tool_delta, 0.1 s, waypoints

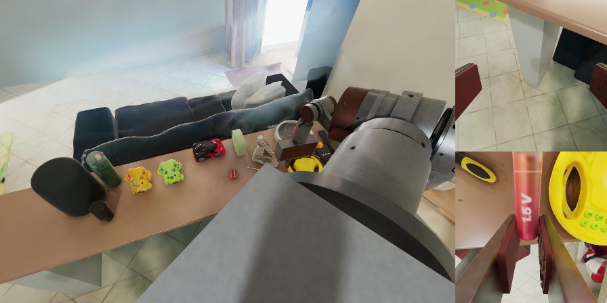R 273 781 548, 0 100 0, 97 0 23, 13. L -692 806 -23, -56 68 48, 65 0 76, 84. Base. Head -49 52. Camera 882, 0 78 62, 100 0 0

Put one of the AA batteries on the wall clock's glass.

R561587490500499520487 L500500500500500500500 B500500498 E501500
